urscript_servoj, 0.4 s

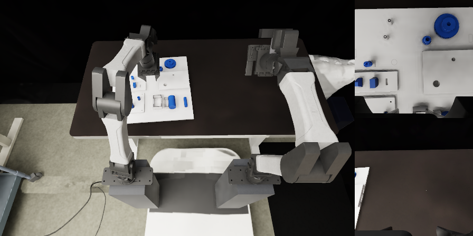R joints 0 71 72 -41 -1 0, 335 -250 237, 77 1 -64, 0 -100 -1, 72. L joints -11 113 97 -55 -3 -13, 409 169 101, 33 -1 -94, 4 -100 2, 44. Camera -192 38 848, 47 1 -88, 0 -100 -2
servoj([-0.0013, 1.2397, 1.2568, -0.7194, -0.0126, 0.0035]) # right
rq_move(5) # right
servoj([-0.1942, 1.9793, 1.6998, -0.9564, -0.0560, -0.2240]) # left
rq_move(105) # left

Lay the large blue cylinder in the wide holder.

servoj([-0.3299, 1.9474, 1.6734, -1.0700, -0.0880, -0.3976]) # left
rq_move(106) # left
